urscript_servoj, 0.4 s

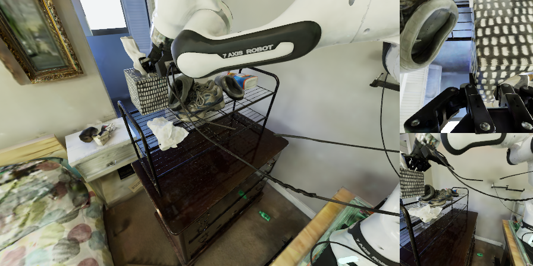R joints 22 20 7 -80 -29 136 41, 742 332 529, 66 4 -75, -4 100 1, 26. Camera 165 524 742, 63 -42 -65, -55 -83 0
servoj([0.3893, 0.3531, 0.1164, -1.4035, -0.4987, 2.3771, 0.7125])
rq_move(181)

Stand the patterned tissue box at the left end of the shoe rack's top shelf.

servoj([0.3960, 0.6407, 0.1129, -1.0218, -0.4798, 2.2914, 0.6249])
rq_move(255)
